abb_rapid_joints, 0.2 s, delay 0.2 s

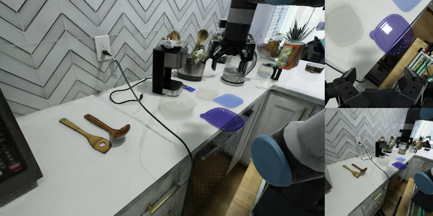R joints -211 -112 119 -97 -90 18, 350 -56 267, 0 -1 -100, -76 -65 0, 85. Camera 86 547 477, 58 -61 -54, -70 -71 5
MoveAbsJ [-211.4,-112.5,118.9,-96.6,-90.0,17.8], vmax, fine, tool0;
g_MoveTo 85.0;

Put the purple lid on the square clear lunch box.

MoveAbsJ [-212.9,-111.3,119.9,-98.6,-90.0,17.8], vmax, fine, tool0;
